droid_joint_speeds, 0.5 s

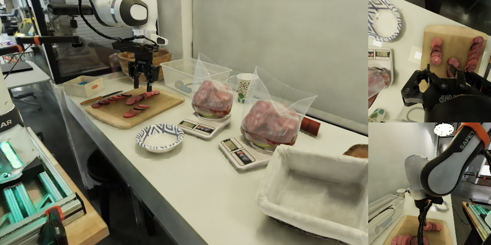R joints 18 19 -5 -129 3 138 -4, 481 106 100, -18 -2 -98, -22 97 2, 67. Camera 1 -667 416, 59 66 -47, 73 -68 -3

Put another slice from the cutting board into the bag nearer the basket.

[-0.03, 0.00, -0.01, -0.03, -0.01, 0.04, -0.03, 0.25]
